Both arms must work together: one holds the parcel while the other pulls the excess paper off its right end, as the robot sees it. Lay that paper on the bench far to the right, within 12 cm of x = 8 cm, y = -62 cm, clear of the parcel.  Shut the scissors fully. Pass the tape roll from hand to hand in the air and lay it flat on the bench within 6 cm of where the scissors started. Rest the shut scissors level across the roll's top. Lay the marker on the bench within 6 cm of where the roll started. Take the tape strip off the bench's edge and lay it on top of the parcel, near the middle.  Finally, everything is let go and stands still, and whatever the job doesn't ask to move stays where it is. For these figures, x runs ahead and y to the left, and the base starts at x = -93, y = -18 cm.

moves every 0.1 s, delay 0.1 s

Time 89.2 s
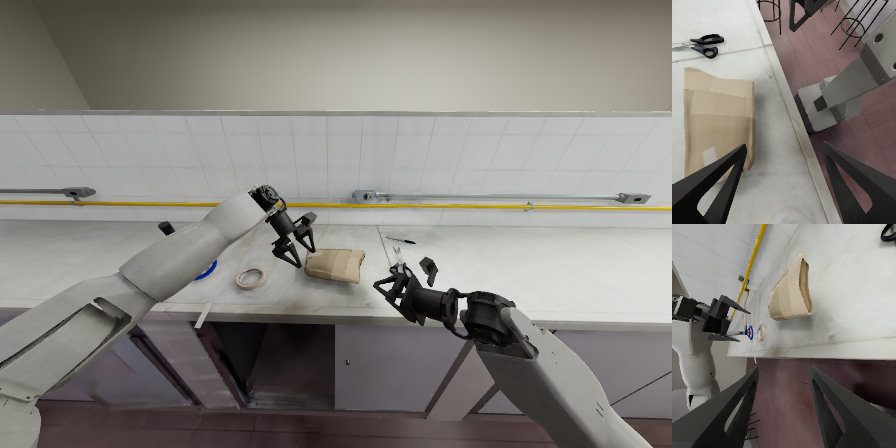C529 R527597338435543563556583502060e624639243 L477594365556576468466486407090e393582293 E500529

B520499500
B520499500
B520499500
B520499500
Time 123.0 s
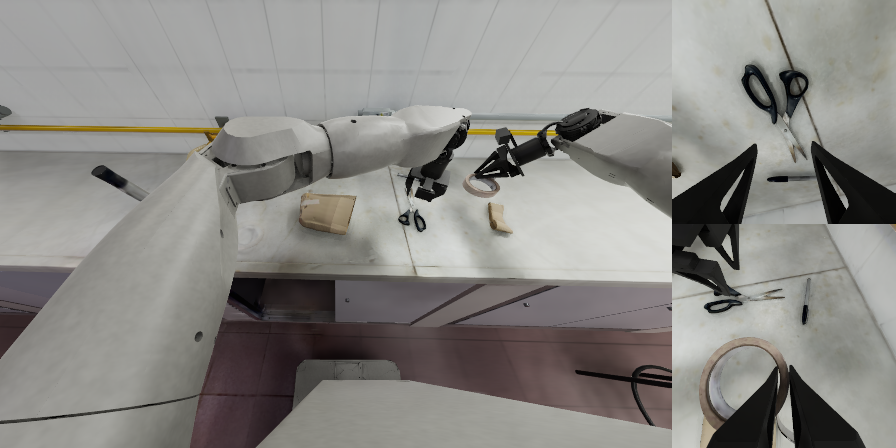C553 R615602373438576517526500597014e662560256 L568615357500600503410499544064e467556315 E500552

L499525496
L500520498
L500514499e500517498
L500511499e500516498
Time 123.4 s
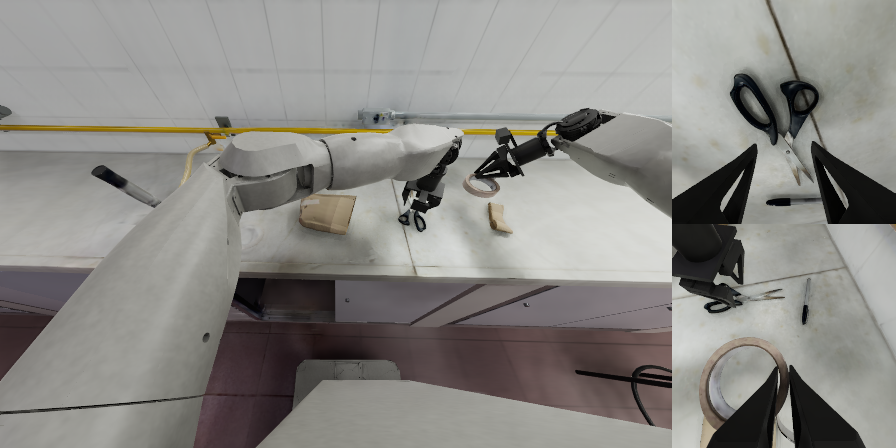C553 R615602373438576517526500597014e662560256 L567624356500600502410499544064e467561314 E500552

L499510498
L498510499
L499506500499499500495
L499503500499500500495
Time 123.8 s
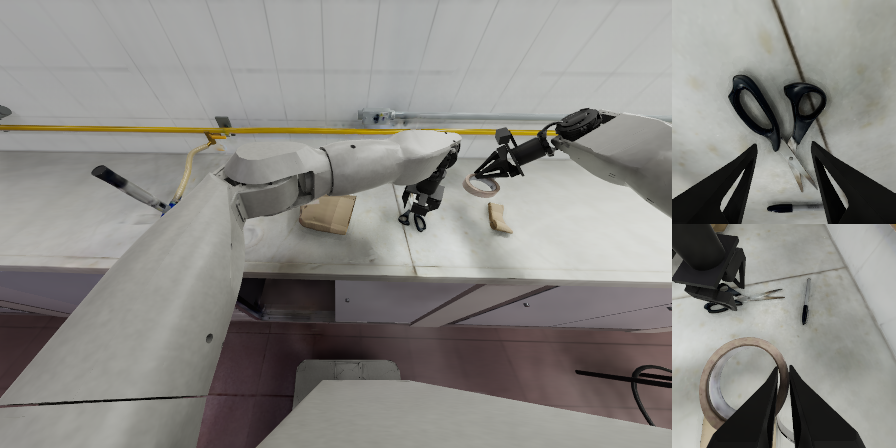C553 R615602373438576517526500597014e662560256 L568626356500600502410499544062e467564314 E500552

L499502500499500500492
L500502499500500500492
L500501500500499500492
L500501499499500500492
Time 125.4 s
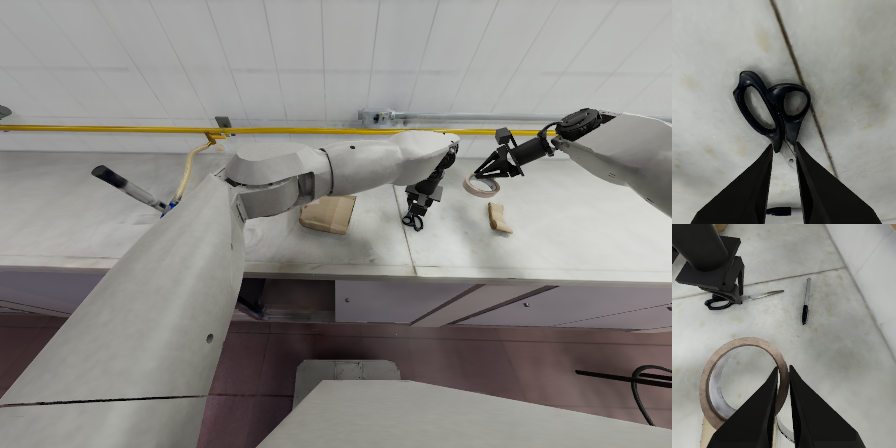C553 R615602373438577517527500596014e662560256 L567626356500600501410500544027e467564314 E500552

R475505497 L500473500
R477505498 L499463502
R480504499 L501458503
R480504499 L496459503
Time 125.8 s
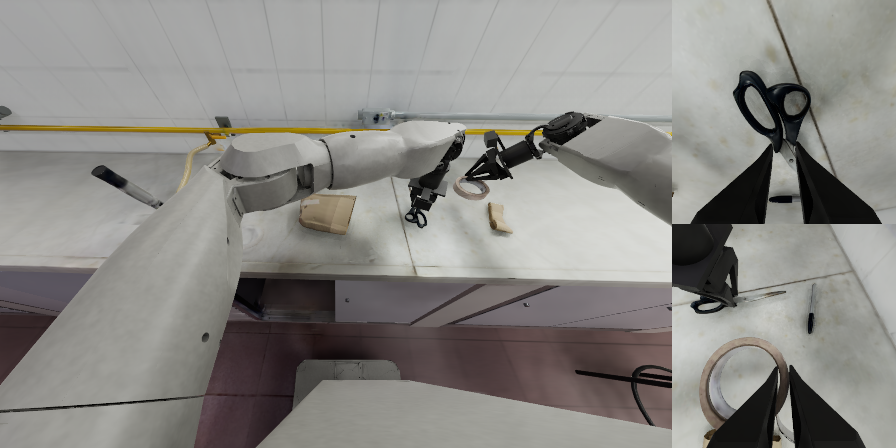C553 R607604372439577517526500596014e662561256 L568616354500600500410500544027e467558315 E500552

R479504498 L491461500
R479503499 L490464500e488468501
R476504499 L482470498e479469501
R472505498 L474473495
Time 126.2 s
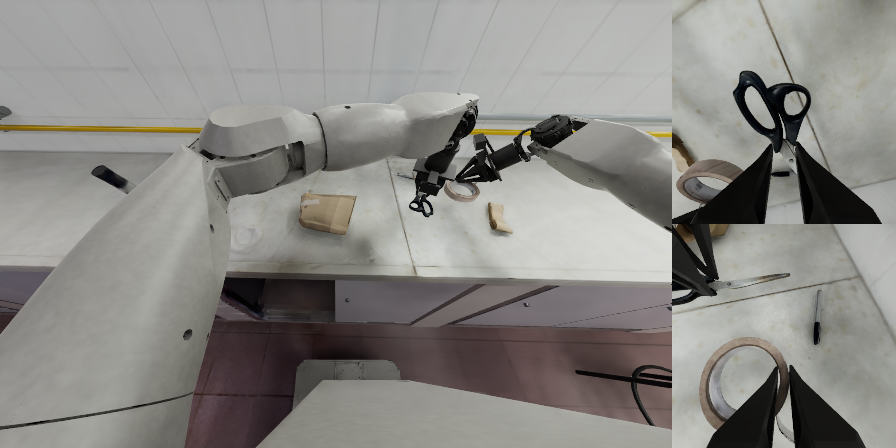C553 R599606371439577517527500596014e661562258 L565602353499600501410499544027e462549315 E500552

R469506497 L468484491
R469506497 L466494491
R470505498e495510506 L465499490
R470505498e494511507 L466499489e464492495
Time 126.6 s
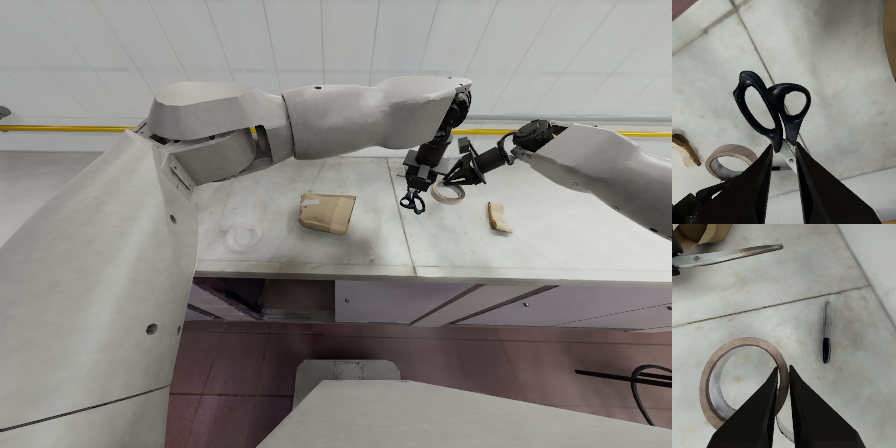C553 R588607371438577517527500596014e660563260 L553598348500600501410500544027e450544315 E500552

R470510497 L467498489e465492494
R471512495 L467496490
R473508496 L471495491
R476505497 L475496493
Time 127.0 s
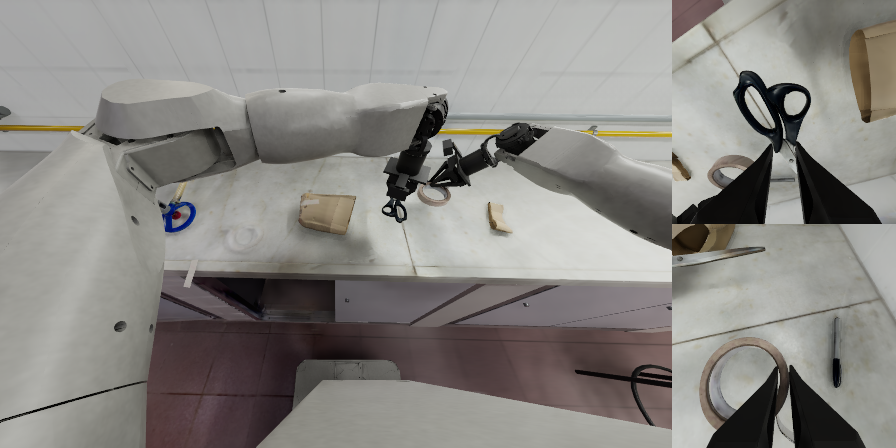C553 R578610370438577517526500596014e658566262 L541600343499600501410499544027e438543313 E500552

R480504498 L480498494
R488502499 L488498497
R490502499 L490497498
R490501500 L490498498
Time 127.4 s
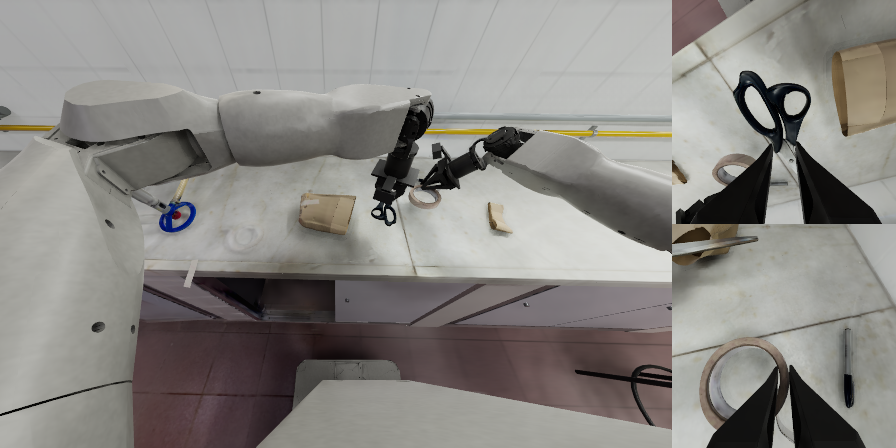C553 R573611369438577517526500597014e657567264 L535600341499600500410499544027e431543311 E500552

R489502499 L490498497
R489501499 L490498499
R491501499 L491498499
R492501500 L492498499
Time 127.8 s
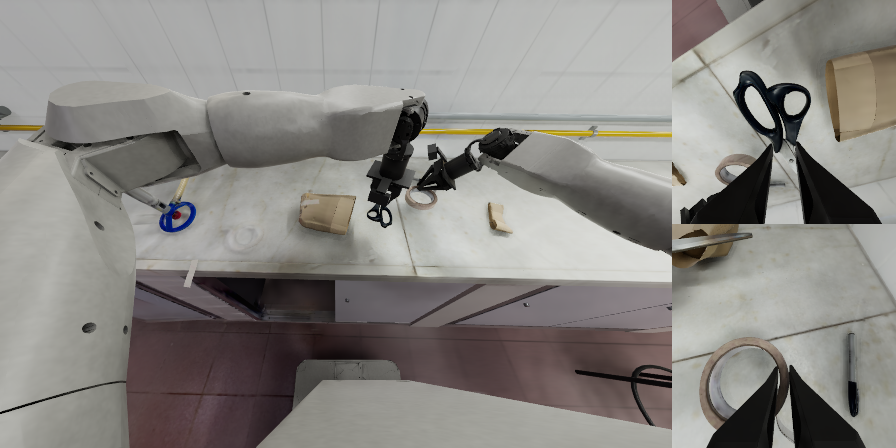C553 R570612369438577517526500597014e656567265 L532599340499600500410499544027e428543310 E500552

R491501500 L492498498
R492501500 L493498499
R494500499 L496498501
R497500500 L498497502
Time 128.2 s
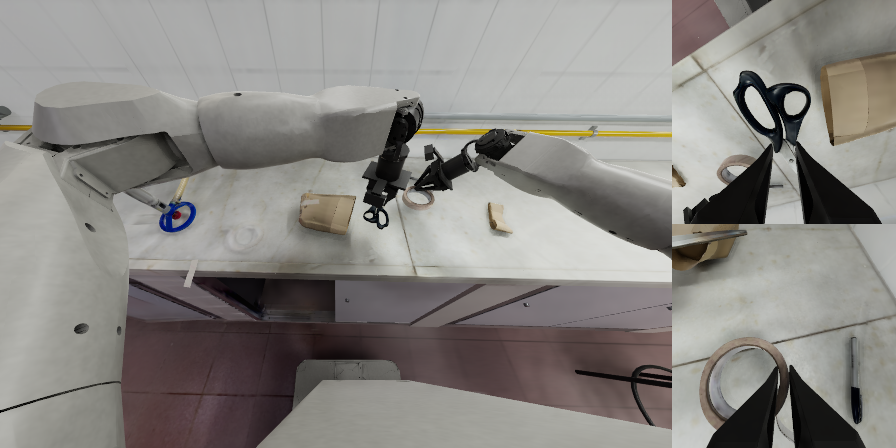C553 R568612369438577517526500597014e655568266 L530599339499600500410499544027e426543310 E500552

L499498501
L499498501
L499498501
L499498501
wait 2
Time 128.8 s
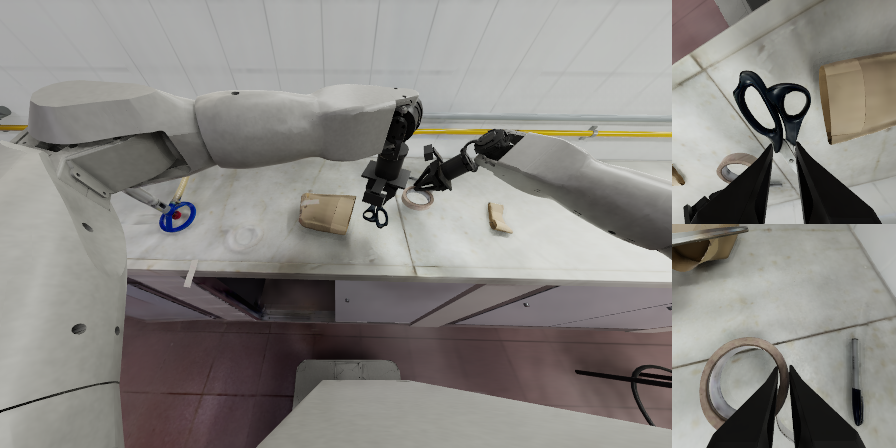C553 R567612369438577517526500597014e655568266 L530599339499600501410499544027e426542310 E500552

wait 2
R500508500500500500506
R501515501
R501521500
R502522501
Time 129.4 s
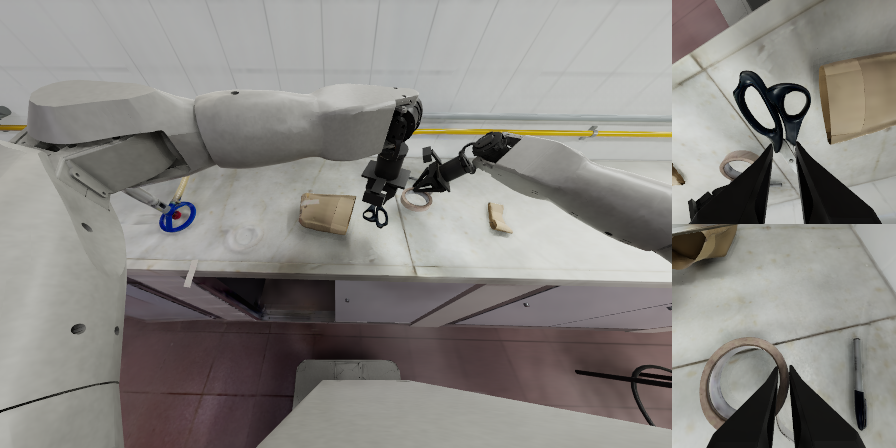C553 R567615370438576517526500596014e655569266 L530599339499600501410499544027e426542309 E500552

R502522500
R501520500
R500515500
R500511500
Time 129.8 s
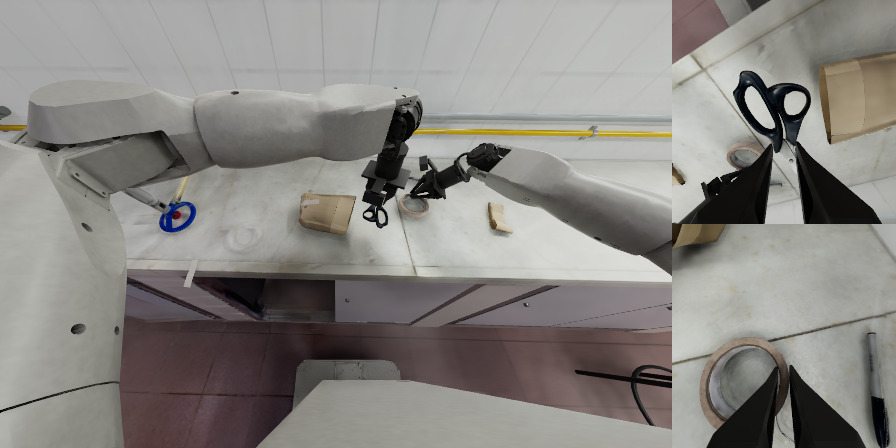C553 R568623369438576517527501596014e654571266 L530599339499600501410499544027e426542309 E500552

R500506500501500500523
R501503500501500500523
R501503499500500499514
R502502499
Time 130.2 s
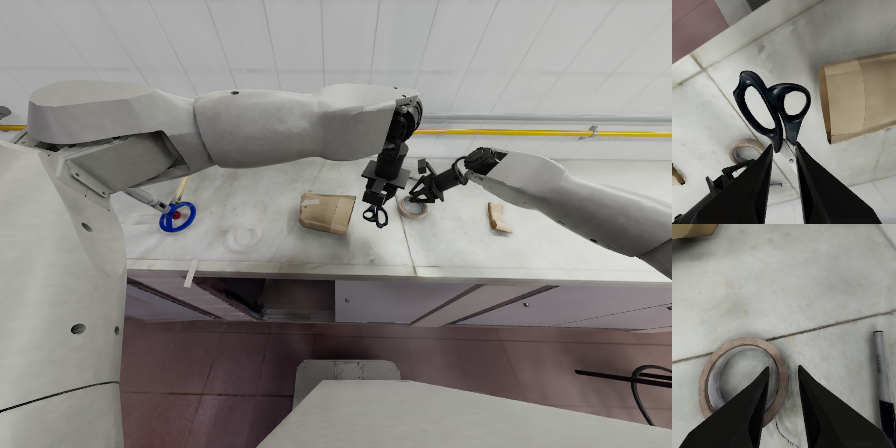C553 R567624370437576517527500596035e654572266 L530599339499600501410499544027e426542309 E500552

R502501500
hold
hold
R505486499
R508471499
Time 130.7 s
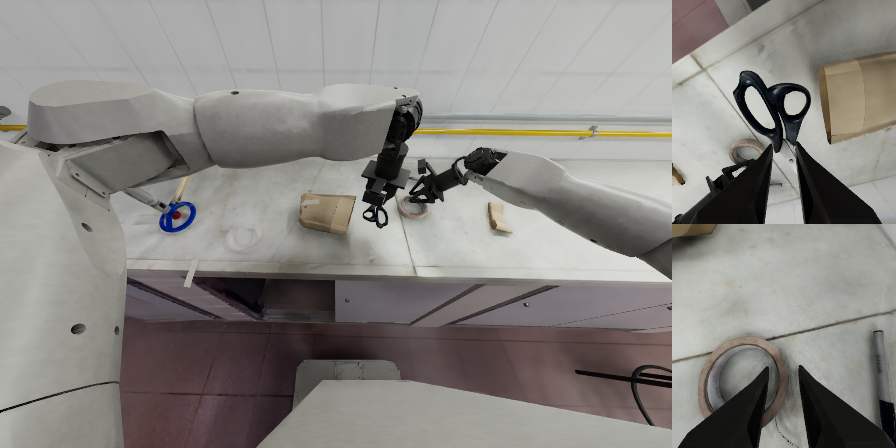C553 R567624369438577517526500596035e655571266 L530599339499600501410499544027e426542309 E500552

R510463499
R516462513501502499500e501492501
R518470521500503497500e496494509
R513487517499503497500
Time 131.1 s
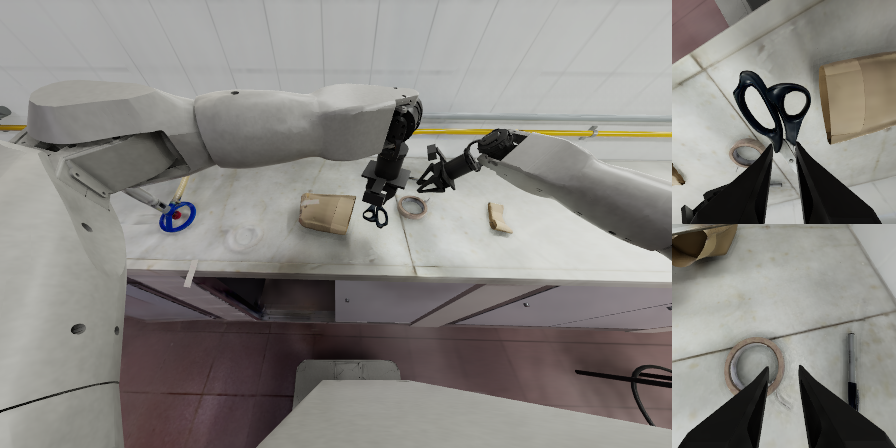C553 R574609373439577519528499596035e655568266 L530599339499600501410499544027e427542310 E500552

R508498516498502497500 L513501507500498500500
R509499521498502496500 L526501514500496500500
R514497530498503495500 L535502517500495500500
R514492531499503495500 L539503514500497500500
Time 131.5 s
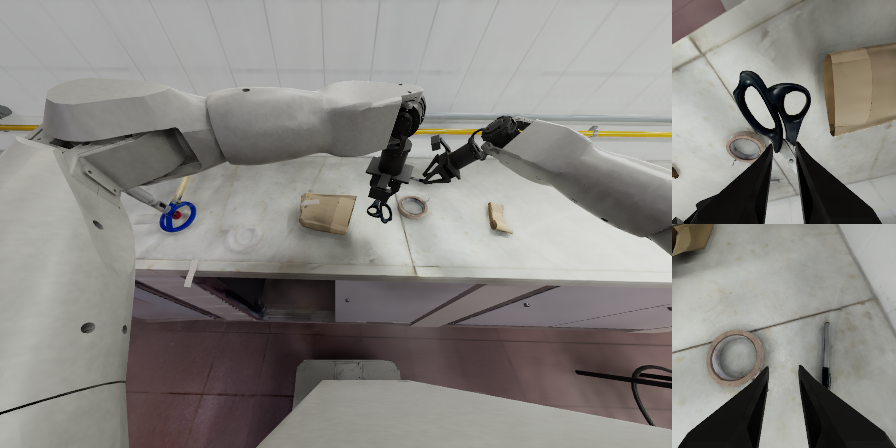C553 R579610380445582517531501595035e651566271 L536598345499600502408499538027e433542311 E500552

R513491533499503495500 L537503514499497500500
R513492531499503496500 L537503514499496500500
R512494531499503496500 L536503515499495500500
R512495530498503496500 L536503514500496500500
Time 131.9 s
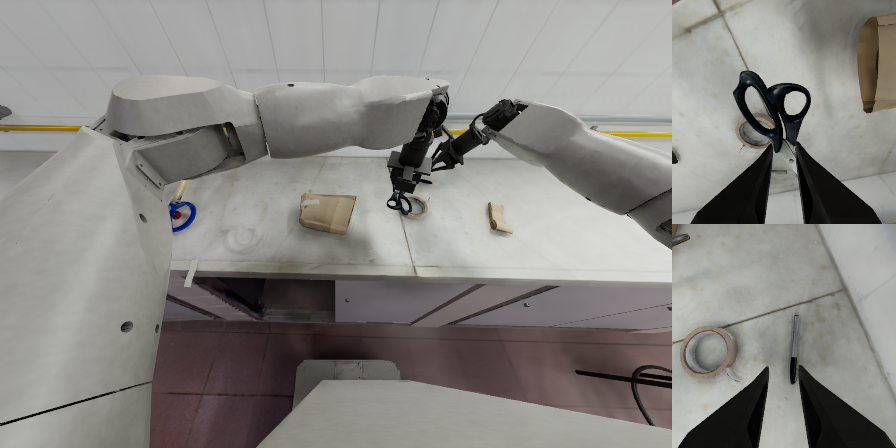C553 R586607393451585519536500593035e646564279 L549598352500600502405499533027e447542314 E500552

R507496519499502497500 L536504514500496500500
R498495507 L536504514499496500500
R496498500 L524503507
L519509504499498500500
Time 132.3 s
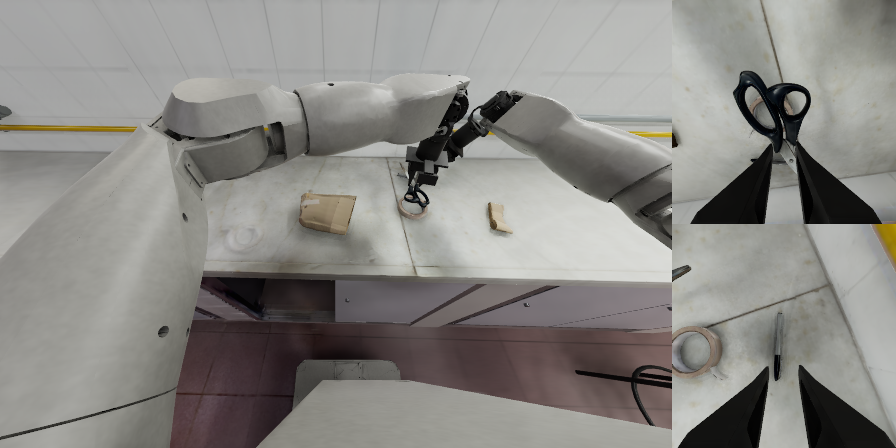C553 R587606398454587519537500593035e642562283 L562599358500600502404500527027e460544315 E500552

L517514505500498501500
L516516508500497501500
L514510501
L509511498
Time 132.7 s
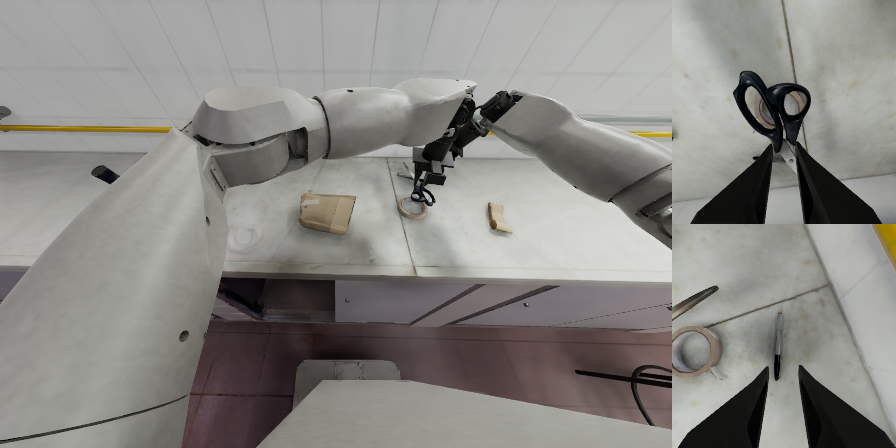C553 R587606398454587519537500593035e642562283 L566603360499600502403499524027e467546315 E500552

L504512499
L503513500e503515500
L503511500e503515500
L504513498
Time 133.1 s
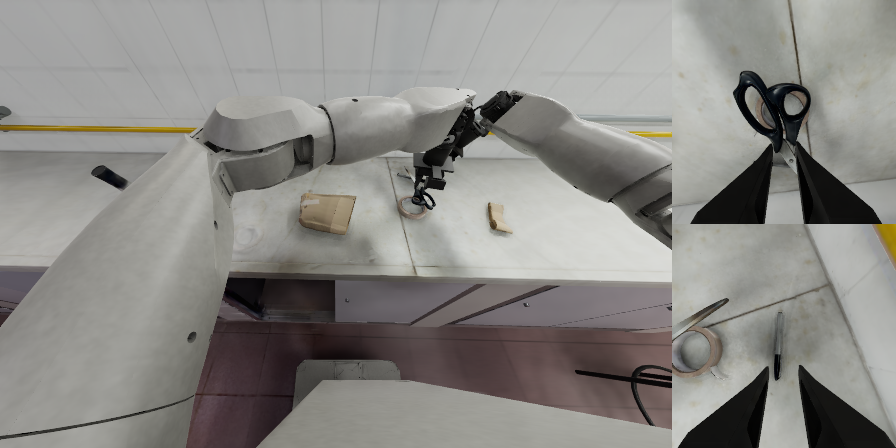C553 R587606398454587519537500593035e642562283 L567606361500600502403500524027e468549315 E500552

L504511497
L504510498
L503509499
L503506499
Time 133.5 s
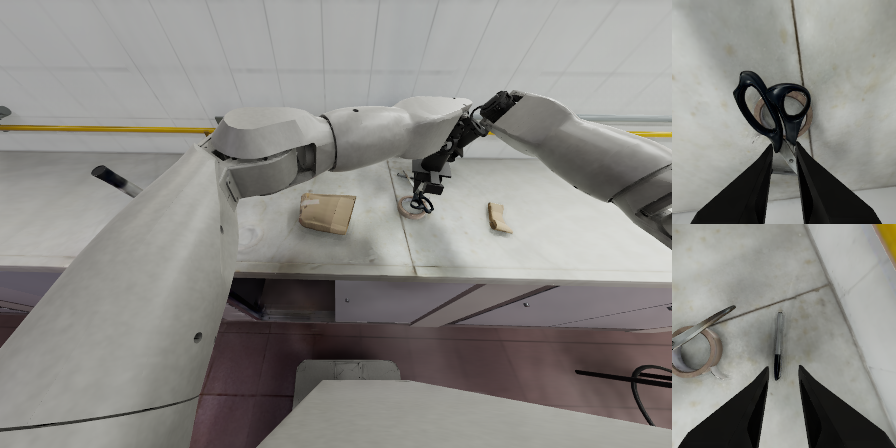C553 R587606398454587519537500593035e642562283 L567610361499600502403499524027e469552315 E500552

L503503498
L503502498
L502502498
L503502498
L502502498
L502502499
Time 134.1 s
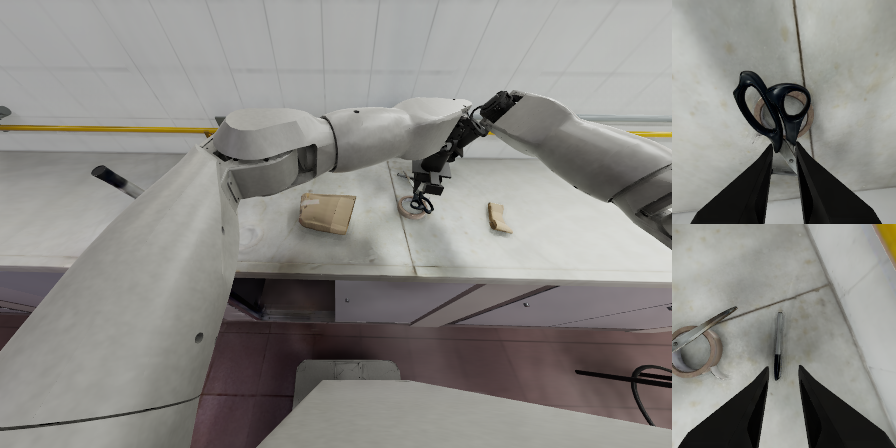C553 R587606398454587519537500593035e642562283 L568610361499600502403499524027e469552315 E500552

hold
hold
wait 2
L499513499
L498525498
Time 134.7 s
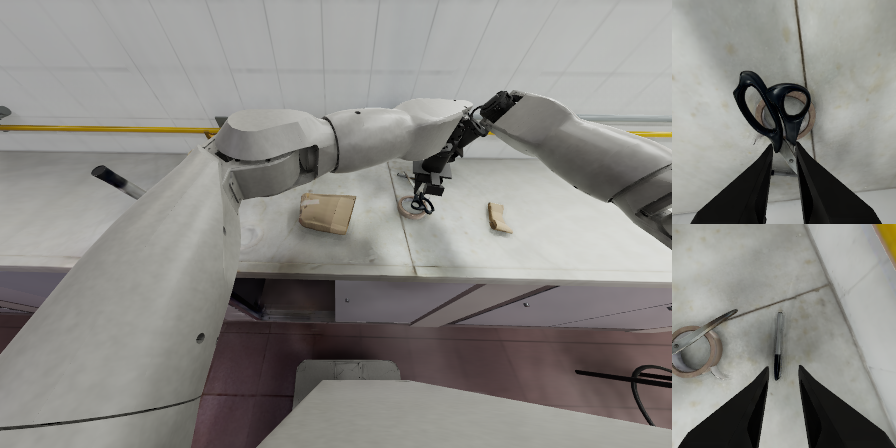C553 R587606398454587519537500593035e642562283 L568611361500600502403499524027e470554315 E500552

L498527498
L497524498e498523498
L499514500e499520498
L499510499
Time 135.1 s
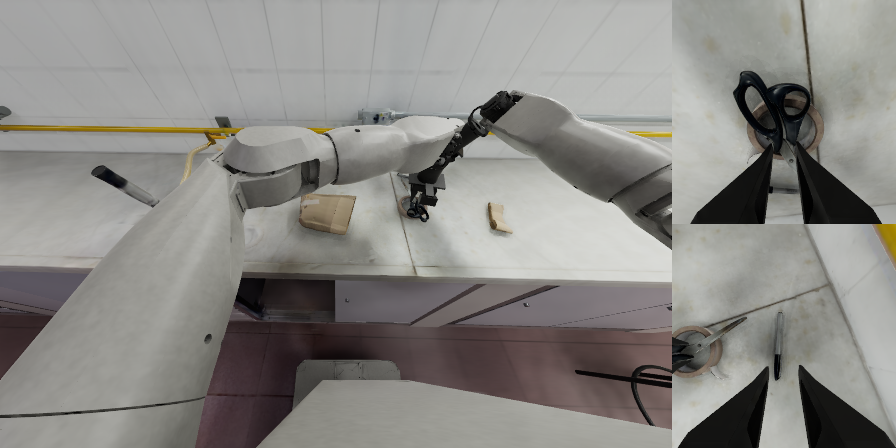C553 R587606398454587519537500593035e642562283 L569620359501600501403500525027e470559314 E500552

L498506500499500500514
L498502502500500500514
L497500502500499500509
L498500501
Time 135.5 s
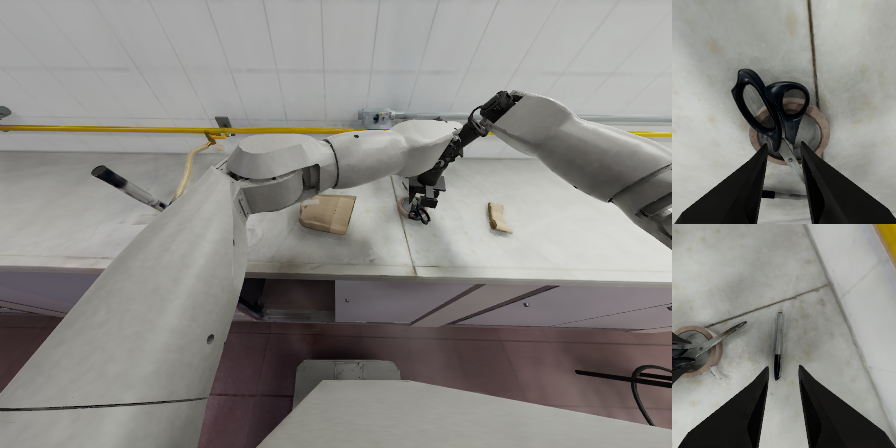C553 R587606398454587519537500593035e642562283 L569621359500600501403500525039e470561314 E500552

L498500501
L497500502
L498485501
L498470501
L498465502
L497459501
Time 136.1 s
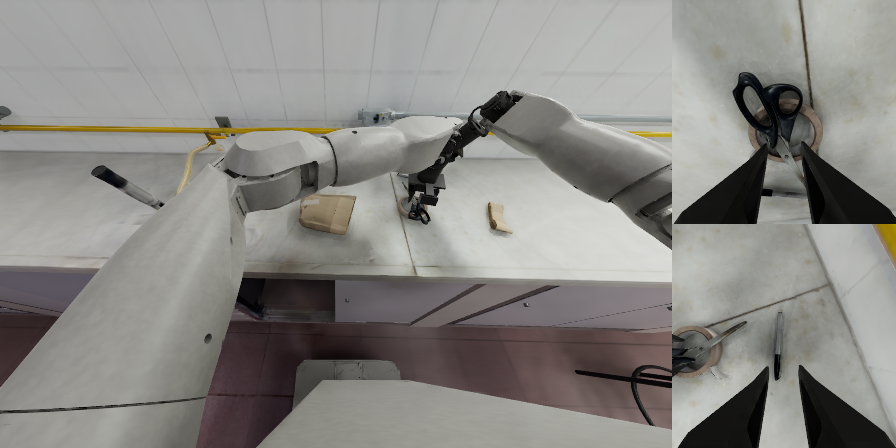C553 R587606398454587519537500593035e642562283 L568615359500600500403500524039e468558315 E500552

L492462498
L489467497
R488506501500502500500 L486474497503496497500e475476501
R475511502500504500500 L484480495505492493500e464480500
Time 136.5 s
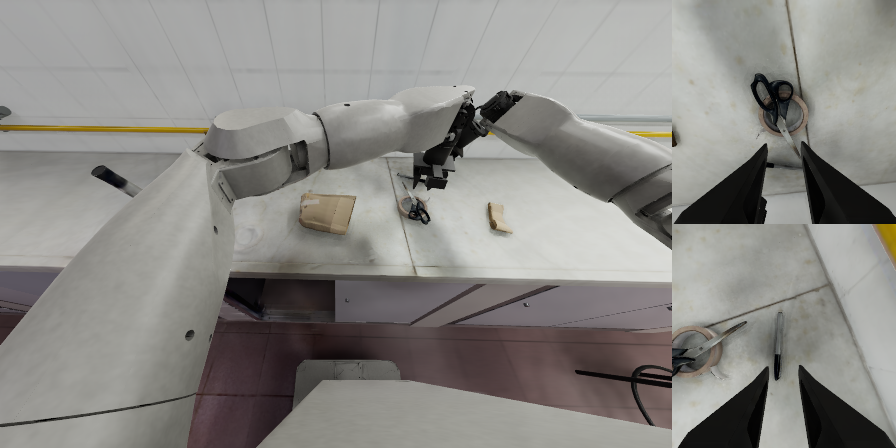C553 R587606398454587520538499592035e641563284 L565602357502600501402502522039e463551315 E500552

R472520500 L480484496506490491500
R473527498 L480488498506490490500
R484523498 L485495499504493493500
R493512499 L485498496504493494500
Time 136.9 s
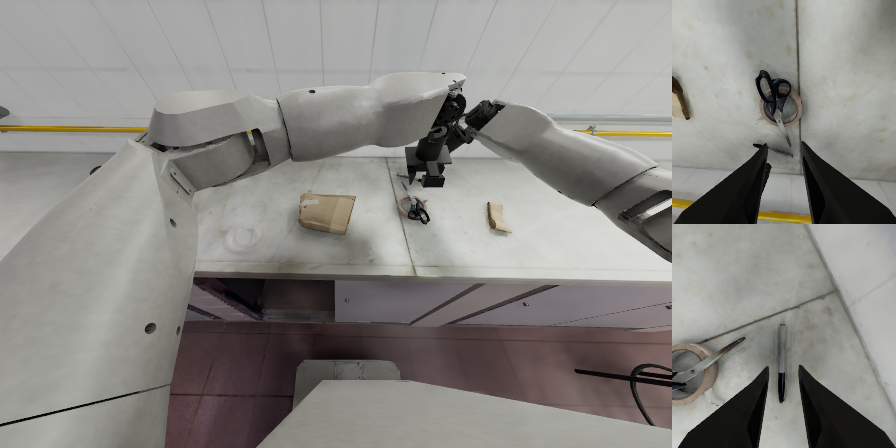C553 R577614398454586520540500592035e639566285 L558595356514598510401513510039e449547315 E500552

R498503500 L487499493504492492500
R500498501 L487500491503494493500
R500498501 L486500497502495495500e477513495
L489500499502495496500e482512496
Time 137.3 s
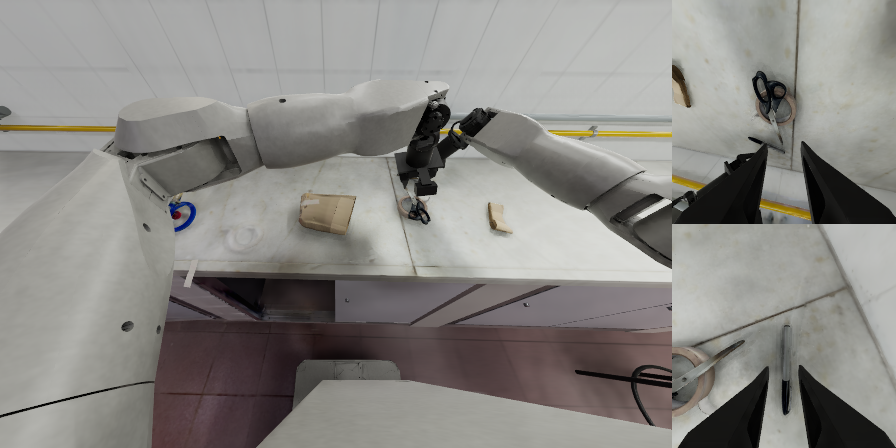C553 R577616398454587520540500592035e639567285 L554595354521596517402521502039e439549313 E500552

L491502496502496496500
L492503495502497497500
L492502496501497497500
L492501498501497496500
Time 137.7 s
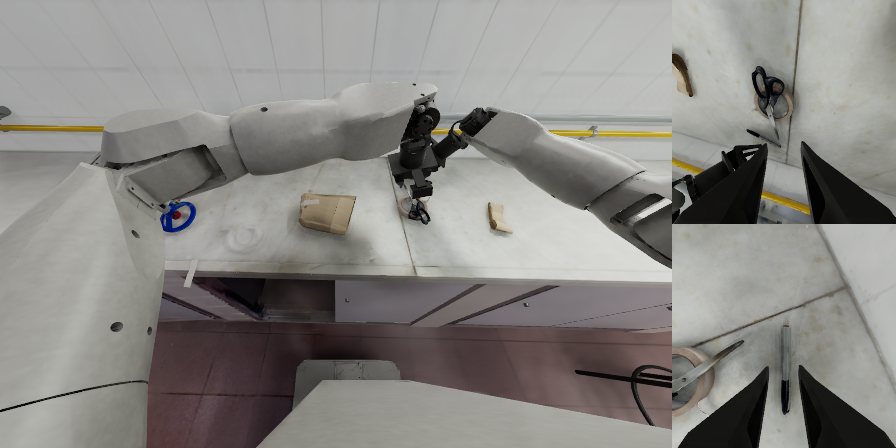C553 R577616398455587520540500592035e639567285 L552595353526595520404527498039e434552312 E500552

L494501498501497497500
L496501499
hold
hold
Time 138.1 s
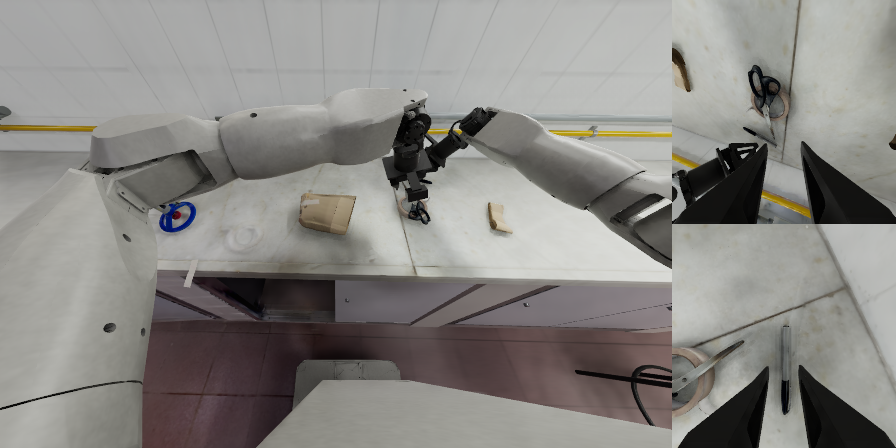C553 R577616398454587520540500592035e639567285 L550596352527594522404529495039e431553311 E500552

hold
R500510502
R500521503
R499524501
R498523498
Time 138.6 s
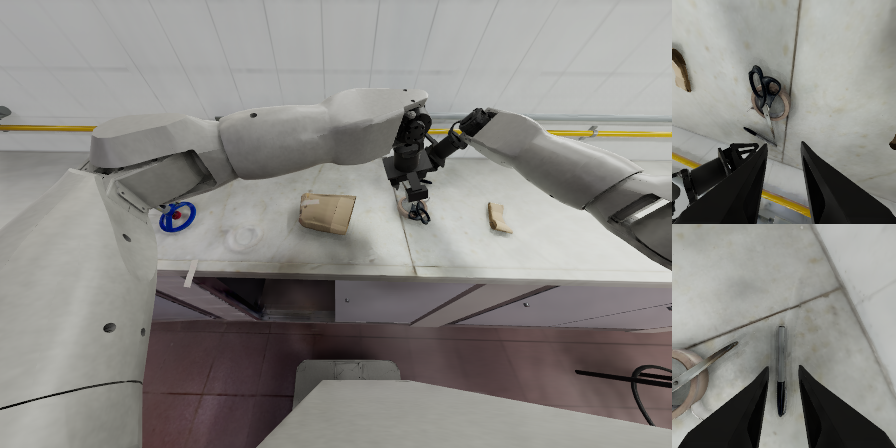C553 R578618400455586522541499591035e638568285 L550596352527594522404529495039e431553311 E500552

R498518498
R499512499
R499510500
R498510499
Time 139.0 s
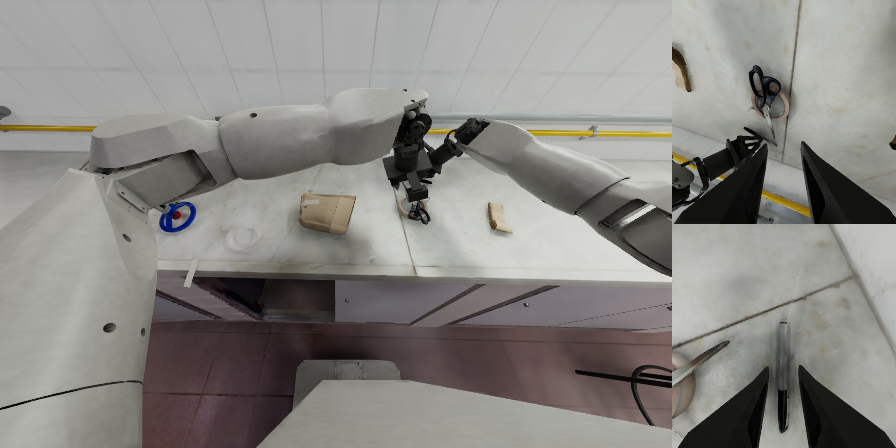C553 R578623399455587521541499591035e638571285 L550596352527594522404529495039e431553311 E500552

R498508499500499500495
R498506499500499500495
R499503499500499500492
R499503500500499500492
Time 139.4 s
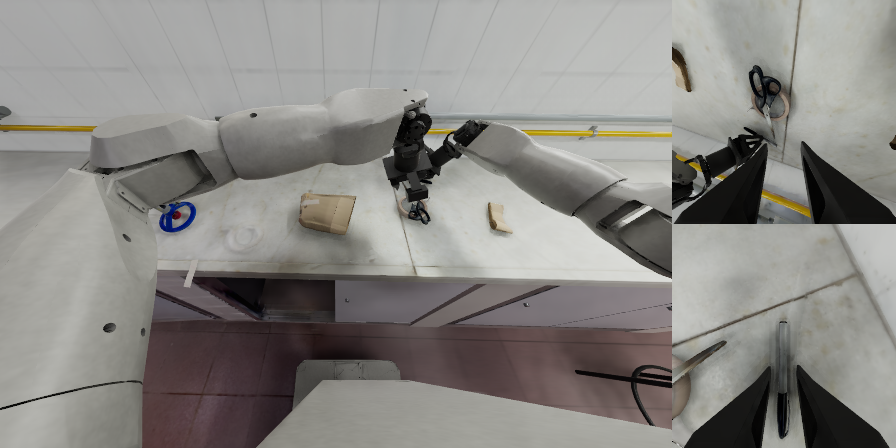C553 R578624399454587521541499591028e638571285 L550596352527594522404529495039e431553311 E500552

R499503500500499500492
R499503499500500500492
R499503499500500500492
R500502499500500500492
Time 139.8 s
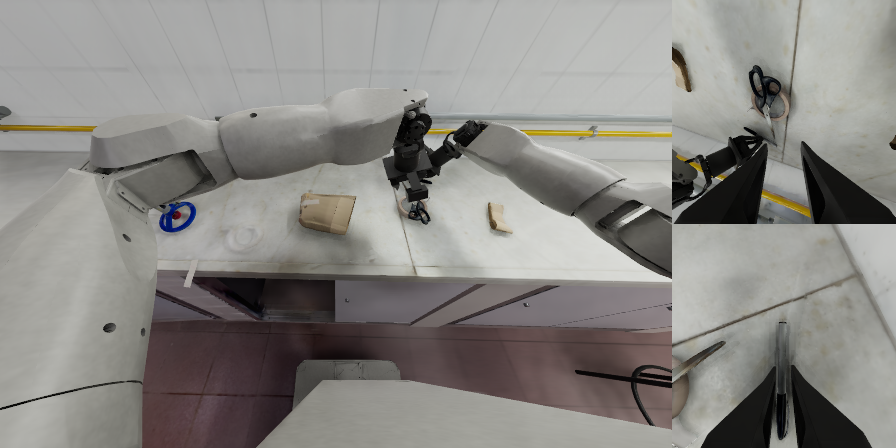C553 R577625399454586521541499591015e638571285 L550596352527594522404529495039e431553311 E500552

R500501500500500500494
R500500500500500500495
R500500500500500500495
R500500500500500500495
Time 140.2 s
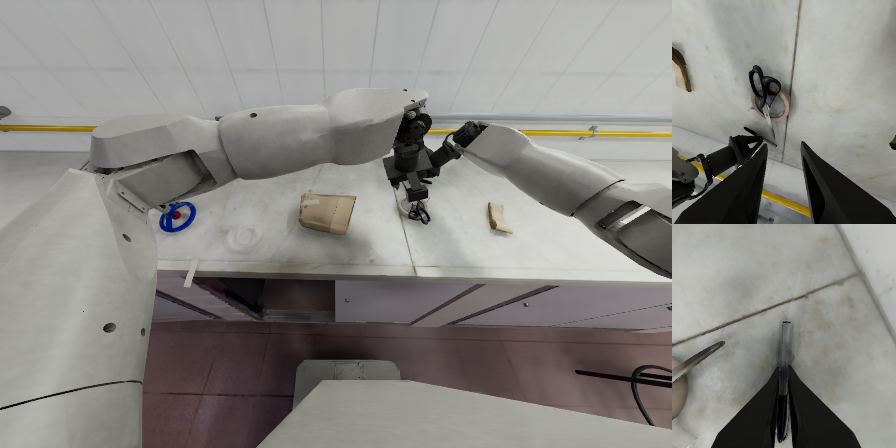C553 R577625399454587521541499591010e638571285 L550596352527594522404529495039e430553311 E500552

R500500500500500500495
R500485500500500500506 L492501498501499498500
R500470500 L484501495502497497500
R500460500 L475503494502495496500
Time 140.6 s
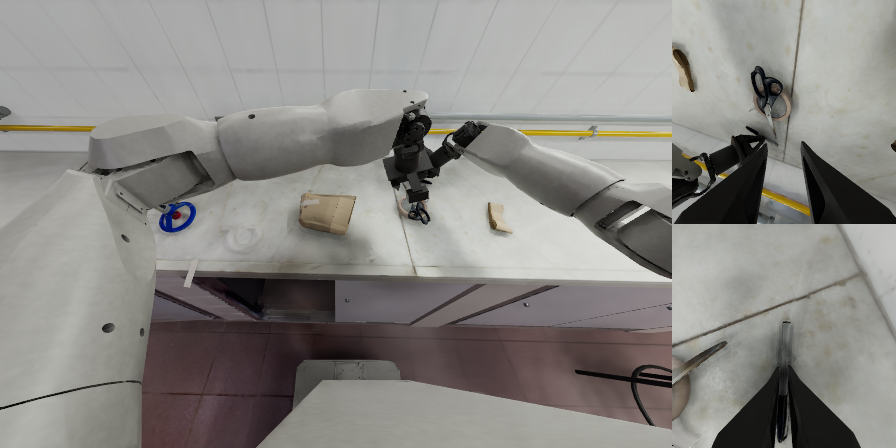C553 R576624397454587519540501592010e638570285 L549596350530593523405531495039e428553310 E500552

R502465503 L479503498502496497500
R498467501 L480502497501496497500
R493469496 L481501495502496497500
R489466493 L479502492502496496500
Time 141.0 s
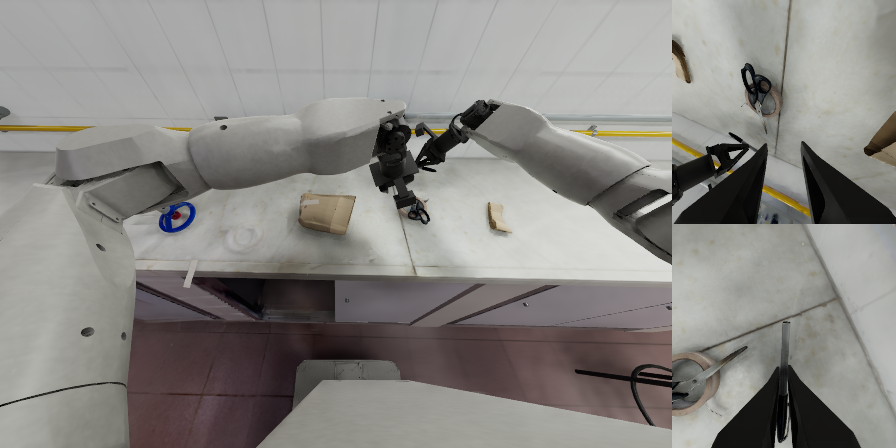C553 R574609398454586520540500592010e638565286 L541596349533590528407537491039e418555307 E500552

R493475496 L482502497501497497500
R488477495 L477503496501496497500
R481478491500500500500 L472502493503494495500
R483484492 L477502492502495496500
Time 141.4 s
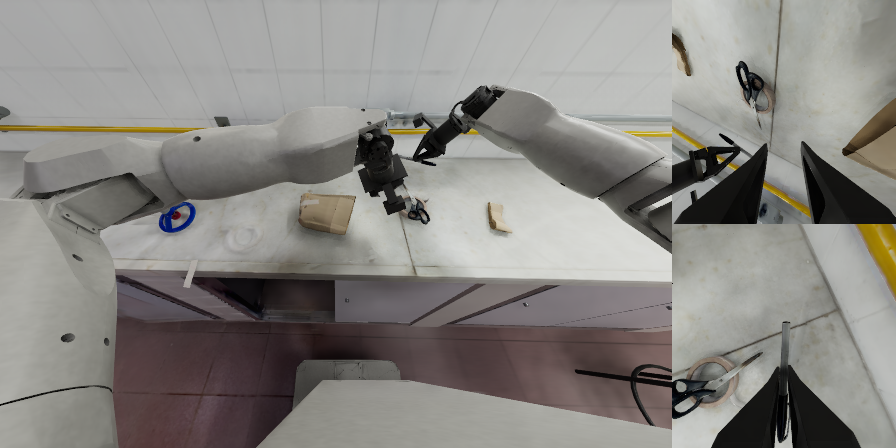C553 R569601395455587520540500592010e639562286 L534596346537587533410543488039e409557302 E500552

R480488491 L472504494502494496500e471513481
R474490489500499500500 L469503494503493494500e467515476
R466494485 L464505487503494493500
R465496485 L459507489502492494500
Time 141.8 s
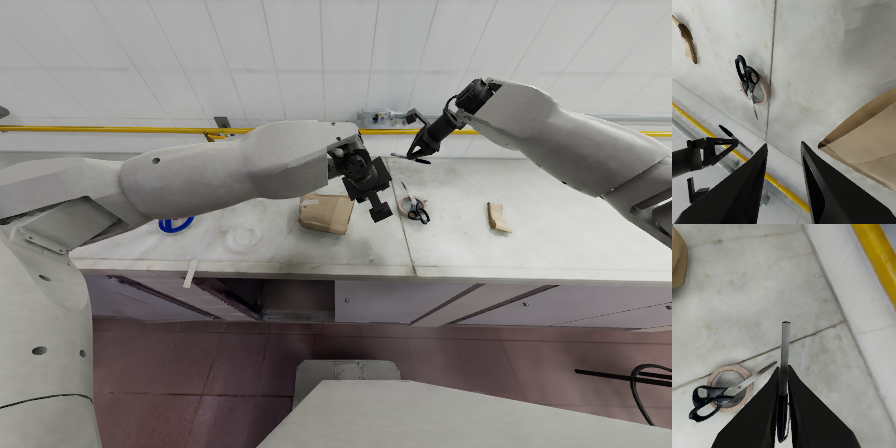C553 R560597391454587519539500592010e638561287 L524596343542582540416551483039e397561293 E500552

R463498485500498500500 L460506491502492494500
R464501484 L462505490503493494500
R465502484e493498506 L463504489503492494500
R465503483499498500500e493496506 L462504489503492494500
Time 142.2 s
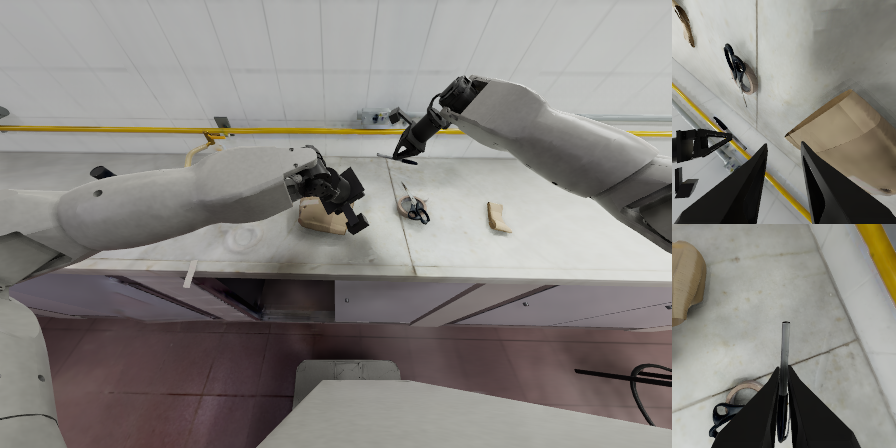C553 R545596385453586519538500593010e635562289 L510598339545576548423560477039e382564280 E500552

R466500484 L462504489503493494500
R465494487 L461505489503492494500
R464496485 L461505490503492494500e471506453
R466497485501498500500 L462505489503492494500e473505451
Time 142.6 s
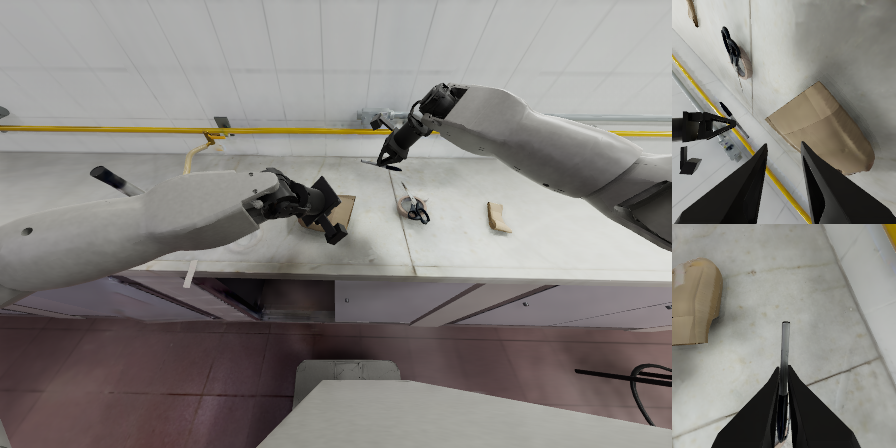C553 R532598379453587517537501593010e632559292 L496598335547568556432568474039e370565263 E500552

R466491487 L462507488502492494500
R465494486e488477510 L461508487502492494500
R465494485500498499500e486477511 L461506488502492494500
R464492485 L461506488502492494500
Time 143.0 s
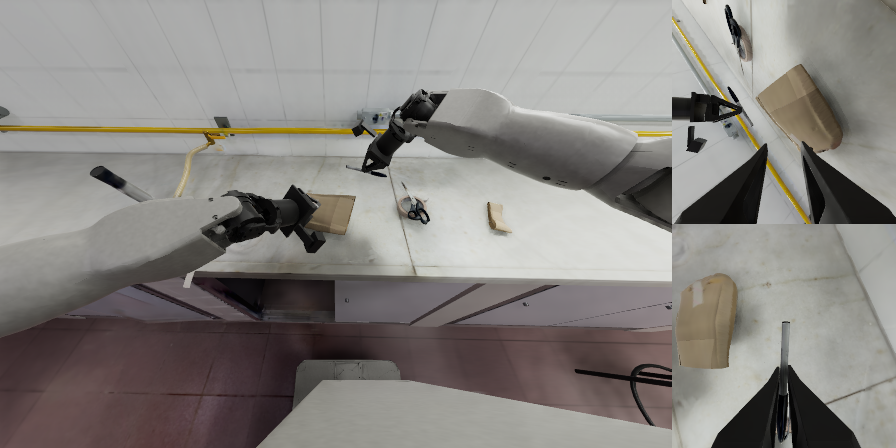C553 R520599374454587517536501593010e628552295 L483598331548560564442577472039e361565245 E500552

R463493486501498500500 L462506488502492494500
R464495485 L462506487502492494500
R466498485501498500500 L462506487502492494500
R466499484 L461505488502492494500
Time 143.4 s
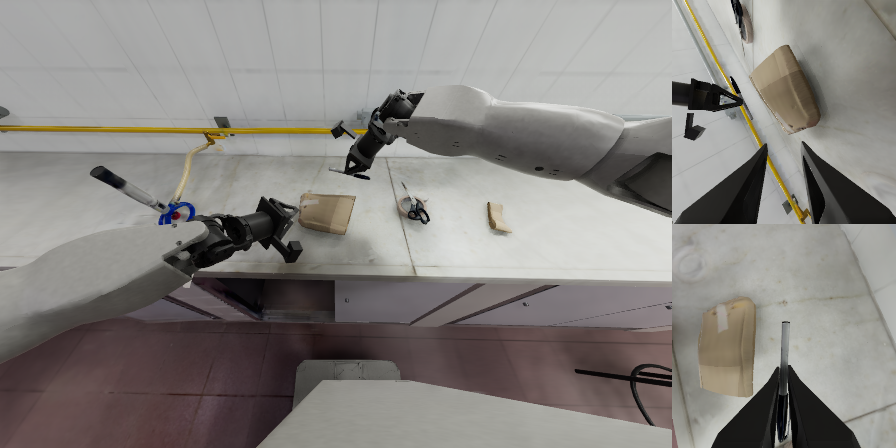C553 R506597368453586517534500594010e622547300 L470599327547551572453584472039e356560225 E500552

R466499484500498499500e480488510 L461506488502492494500
R464497484e477486511 L461505488502492494500
R463496485 L462505487502492494500
R463497483500498500500 L463505487503492494500
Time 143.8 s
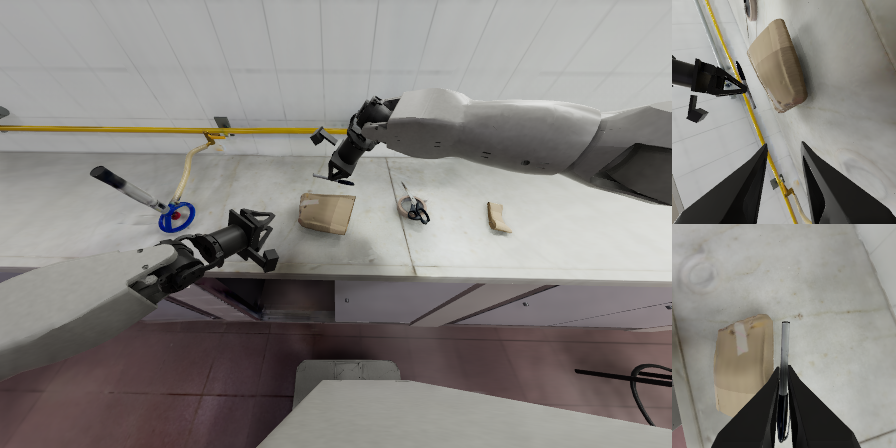C553 R492597363453587517533500594010e614544303 L455599323544543579465589472039e354553207 E500552

R465498483 L463505487502492494500
R466498484500498500500 L463506486502492493500e504475464
R465498484 L463505487503492493500e506474467
R465500484 L462509484502492493500e507475468
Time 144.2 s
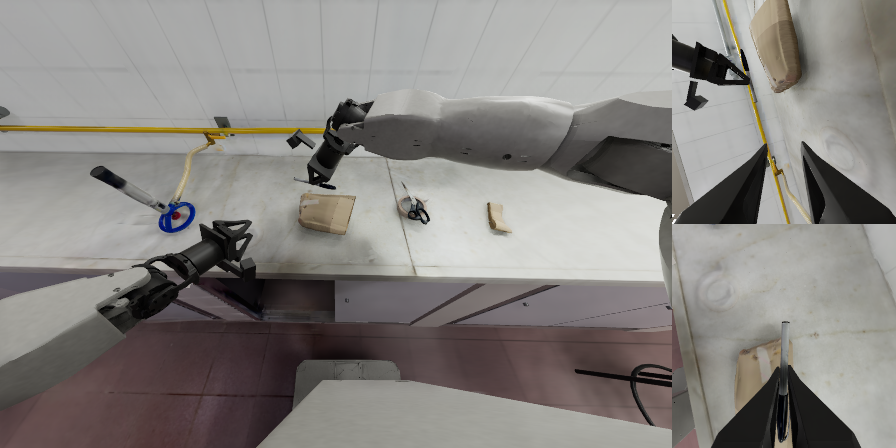C553 R479597357452586516532500595010e605543307 L444599318541532585477594475039e355546193 E500552

R464499484500498500500 L460514482501492494500
R465499484 L462512484502492494500
R466499484500498499500e471489507 L465511484502493495500
R465500484e470486506 L466511484501494496500
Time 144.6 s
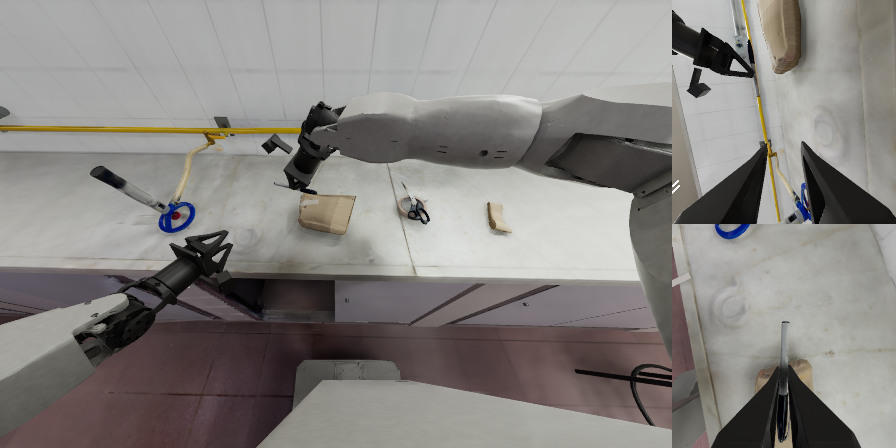C553 R466597351452586514530501595010e595542310 L430603312536526590488597477039e357538183 E500552

R464498485 L466512483500496498500e507474487
R463495485501498501500 L467513483e507471492
R464498484 L468517478e507471493
R465501485e469492503 L465522475
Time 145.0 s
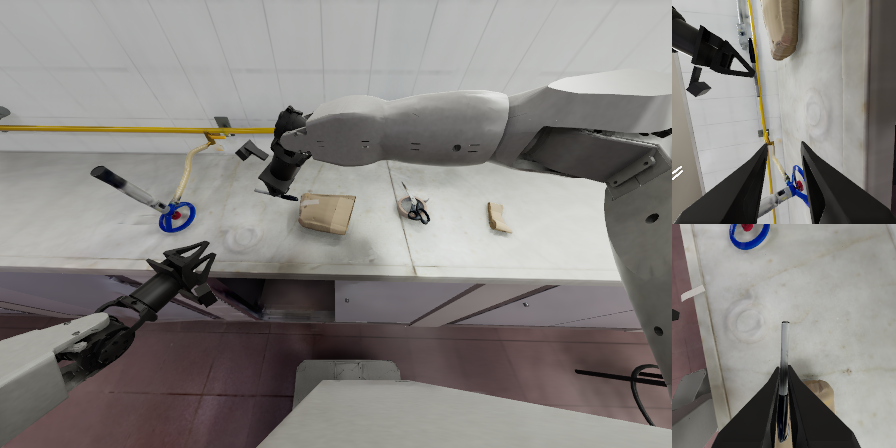C553 R453596346453587515529499596010e583539312 L420607306534523591492597479039e360531178 E500552

R465505485500498500500e468491502 L467522476497499501500
R465508485 L472518479
R466511487 L474517480e503480507
R468515487 L474518480e502479512
